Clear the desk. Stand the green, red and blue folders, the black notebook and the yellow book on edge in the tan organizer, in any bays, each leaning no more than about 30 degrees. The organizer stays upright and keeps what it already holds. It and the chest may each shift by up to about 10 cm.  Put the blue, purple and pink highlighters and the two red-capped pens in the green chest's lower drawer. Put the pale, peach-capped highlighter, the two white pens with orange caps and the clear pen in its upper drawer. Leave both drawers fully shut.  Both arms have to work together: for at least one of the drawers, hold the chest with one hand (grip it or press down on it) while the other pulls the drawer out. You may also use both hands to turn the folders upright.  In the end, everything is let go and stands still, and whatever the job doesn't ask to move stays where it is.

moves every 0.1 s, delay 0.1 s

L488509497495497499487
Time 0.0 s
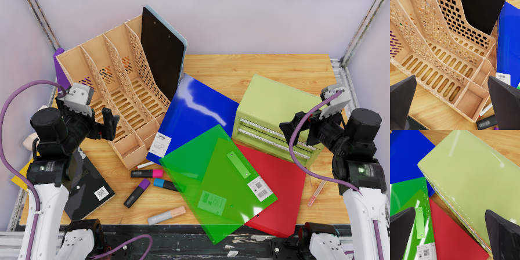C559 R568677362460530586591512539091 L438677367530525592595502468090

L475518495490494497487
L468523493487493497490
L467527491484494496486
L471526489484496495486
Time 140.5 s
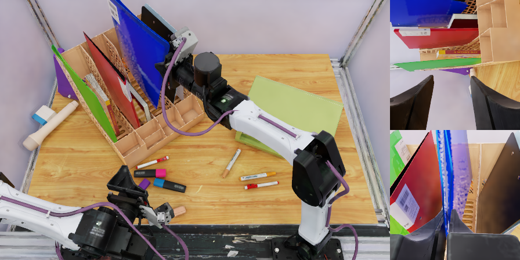C559 R474662398428501569569510572006 L459690327528519594506597478047

R495500511
R496500508
R497500505
R497499503
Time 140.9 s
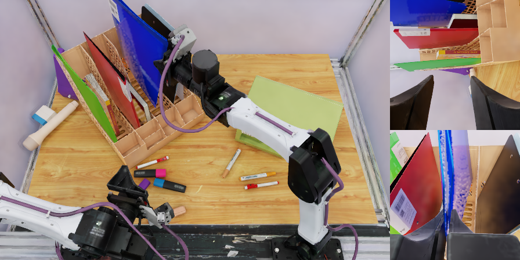C559 R473662400428501570569510571006 L459690327528520594506597478047

R497499503
R497499503
R498498502
R499498501
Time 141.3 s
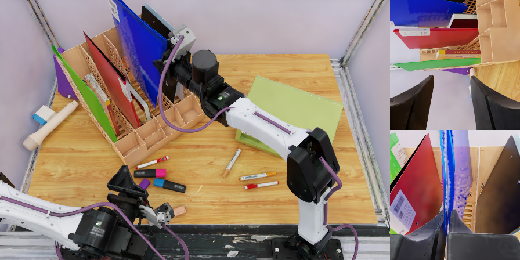C559 R472662400428500569569510572006 L459690327528520594506597478047

R500498500
R500497500
hold
hold
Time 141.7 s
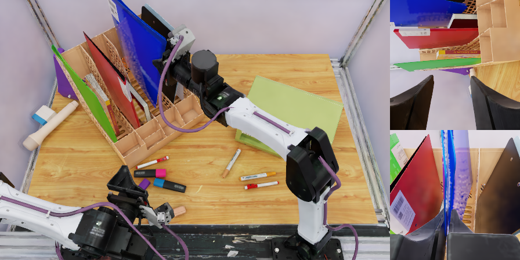C559 R472662401428499569569509572006 L459690327528520594506597478047

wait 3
R499510501498501499495
R498519503497501498495
R496528505496501497495
R495536507495501496495
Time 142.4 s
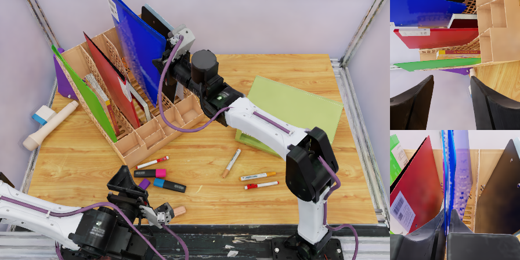C559 R472662401428499569569509572006 L459690327528520594506597478047

R494542509492501494495
R493544510490501493495
R494541511490501493495
R495537510489501493495
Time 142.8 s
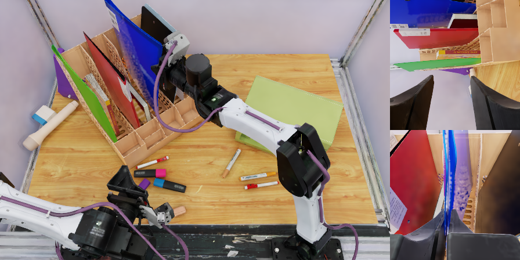C559 R469672404428505569569509572006 L459690327528520594506597478047

R499528506491501494495
R500527503492501495495
R501526500493500496495
R500526500493500496495
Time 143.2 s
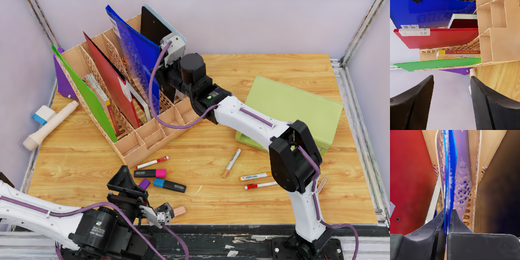C559 R468678406429511569570509571006 L459690327528520594506597478047

R500524499494500497495
R501523499494500497495
R501522499494500497495
R501522499494500497495
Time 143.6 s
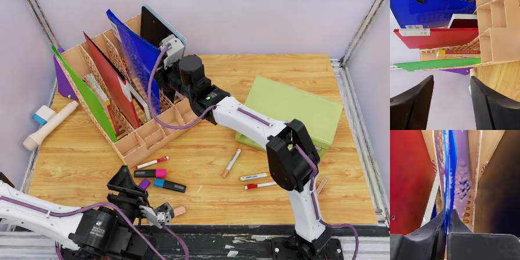C559 R468681407429513569570509571006 L459690327528520594506597478047

R500525499494500497495
R500528499493500497495
R500529500493500496495
R500529500493500496495
R500529499493500496495
R500528499493501496495
R501527499493501496495
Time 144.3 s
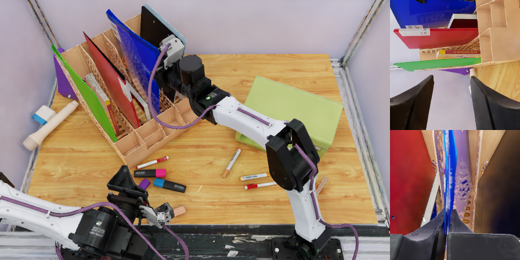C559 R468681407428513569570510571006 L459690327528520594506597478047

R501528499493501496495
R501527499493501496495
R501526499493501496495
R501525498493501496495
R501525498493501496495
R502525497494501497495
R503524496495501497495
R504524495495501498495
R505524494496501498495
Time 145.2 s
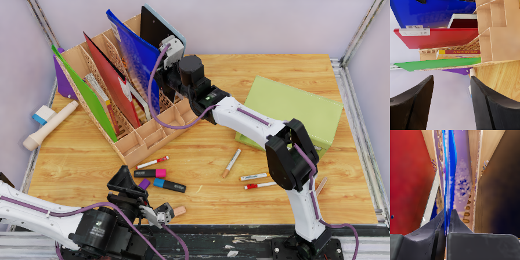C559 R467682407428513569570510571006 L459690327528520594506597478047

R505524494496501498495
R505522494495501498495
R504515495496501499495
R503511496497501499495
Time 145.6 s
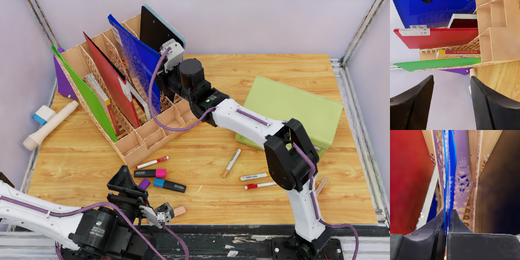C559 R468685407429515569570510571006 L459690327528520594506597478047

R503511496
R503511496
R503510496
R503508496
R503507497497500499495
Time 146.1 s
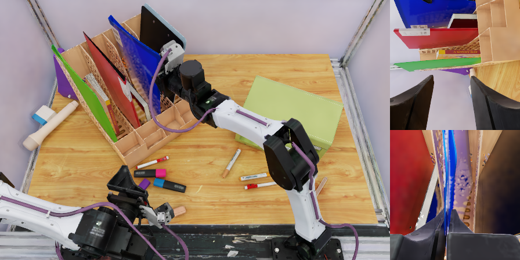C559 R468686407429514569570510571006 L459690327528520594506597478047

R503506497497500498495
R503506497497500498495
R502506496497500498495
R503505497497500498495
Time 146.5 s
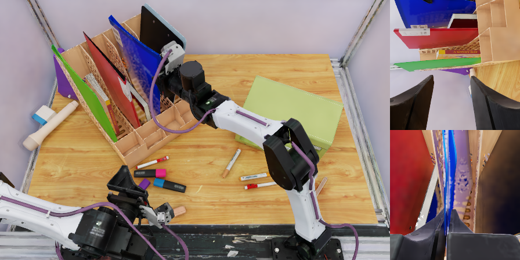C559 R468687407429513569570510571006 L459690327528520594506597478047

R503505497497500498495
R502504498
R501504498
R501503499
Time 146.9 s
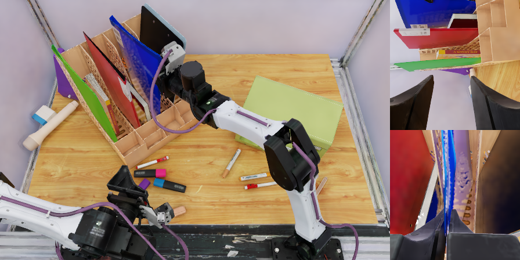C559 R468687406429515569570511570006 L459690327528520594506597478047

R500503499
R500503500
R500503500
R500503500
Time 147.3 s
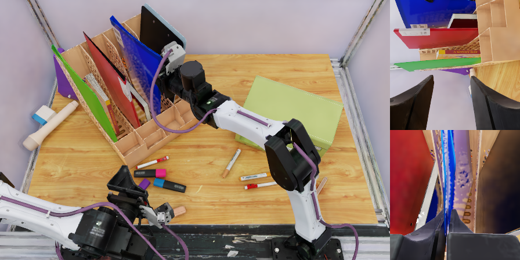C559 R469687406429516569570511570006 L459690327528520594506597478047

R500503500
R500503500
R500502501
R500502500
R500502500500500499525
R500502500500500499525
R500502501500500500522
R498494502503500502500
R497490503504500503500
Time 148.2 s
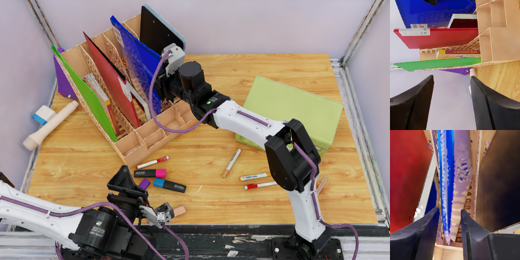C559 R469690405430521568571512570030 L459690327528520594506597478047

R497490503504500503500
R498491503504500503500
R509491492500499500500
R520492481496499496500
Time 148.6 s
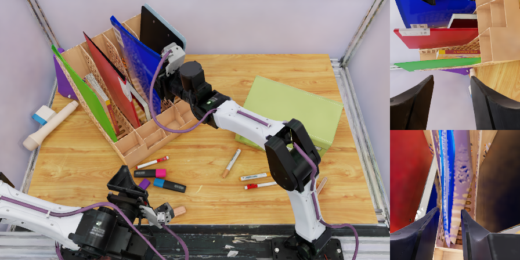C559 R469689405429519568570512570030 L459690327528520594506597478047

R526493474494499493500
R532488470495497492500
R535488468497495491500
R536499468497494489500
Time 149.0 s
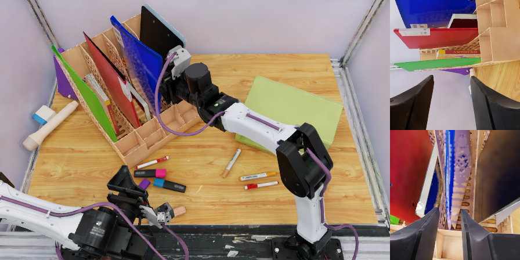C559 R476688399430525567571511570030 L459690327528520594506597478047

R537512468498492486500
R536519468500490485500
R537524467501489484500
R528518474501490487500
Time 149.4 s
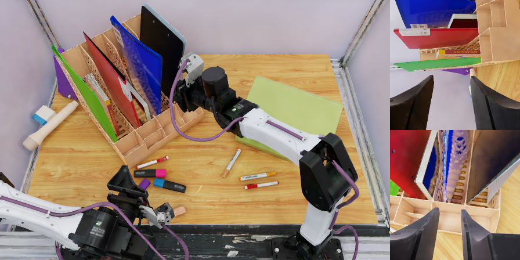C559 R486688392430531564568506573030 L459690327528520594506597478047

R527514475503490488495
R528513474504489489495
R534519469504488487500
R528514475504489489500
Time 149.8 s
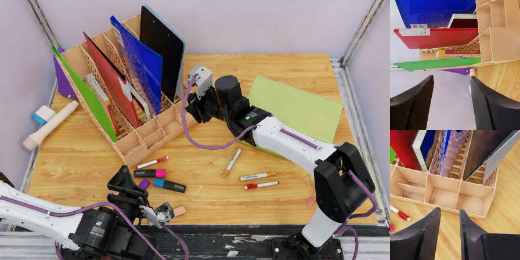C559 R495694385429538559563497578026 L459690327528520594506597478047

R527513475504488489500
R527515474504488488500
R533522469503487486500
R528518473502489488500
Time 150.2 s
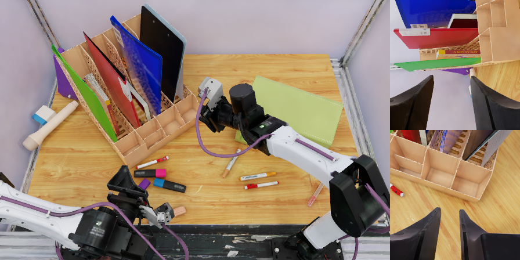C559 R506698377428542555554486583026 L459690327528520594506597478047

R528518473502488488500
R528520471502488488500
R534525467502487486500
R528522471501488488500
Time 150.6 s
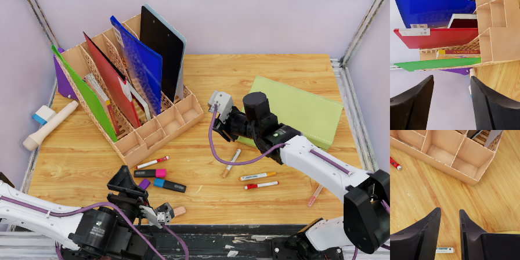C559 R515701371428547551546477586026 L459690327528520594506597478047

R527521472501488488500
R528522471501487487500
R533528466501486486500
R528524469500488488500
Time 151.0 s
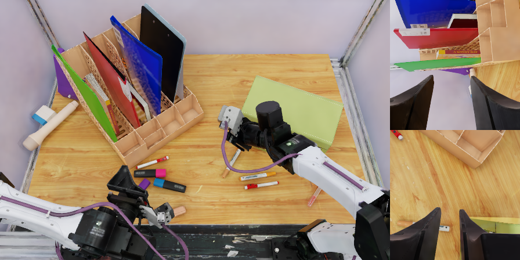C559 R523704366429551549538469587026 L459690327528520594506597478047

R527524469500487488500
R528525468500487487500
R533528464499486486500
R528525468498488488500
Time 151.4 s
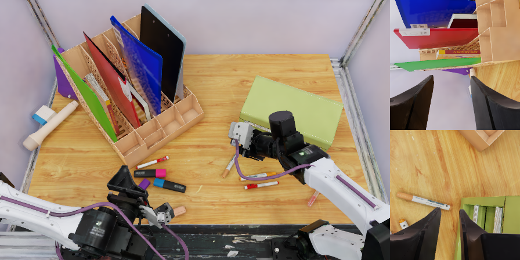C559 R534709359431557545525460588026 L459690327528520594506597478047

R526525467498487488500
R527527465498486488500
R532531460498486487500
R527527465497487489500
